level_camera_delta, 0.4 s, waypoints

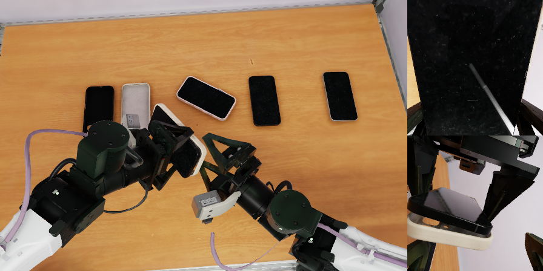R 3 585 181, -72 5 70, 14 -96 22, 91. L -49 608 202, 70 53 47, 31 -83 47, 75. Camera 816, -1 94 35, 100 1 0

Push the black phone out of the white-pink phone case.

R508515523489519501501 L497492549523475501485
